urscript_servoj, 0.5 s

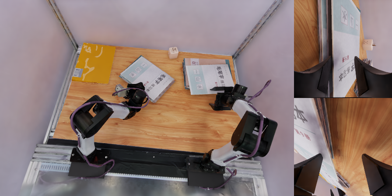R joints -20 100 54 -11 -14 70, 390 -371 52, 56 4 -83, -82 -7 -56, 84. L joints -40 111 47 32 -47 -92, 413 84 68, 91 19 -37, 41 -31 86, 44. Camera -42 17 921, 41 1 -91, 7 -100 2
servoj([-0.3431, 1.7454, 0.9350, -0.1964, -0.2433, 1.2201]) # right
rq_move(0) # right
servoj([-0.7067, 1.9394, 0.8214, 0.5643, -0.8225, -1.6019]) # left
rq_move(123) # left

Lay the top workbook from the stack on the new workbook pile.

servoj([-0.3687, 1.6309, 0.9346, -0.2643, -0.2910, 1.2053]) # right
rq_move(17) # right
servoj([-0.7068, 1.7004, 0.5659, 0.6297, -0.8315, -1.5999]) # left
rq_move(121) # left
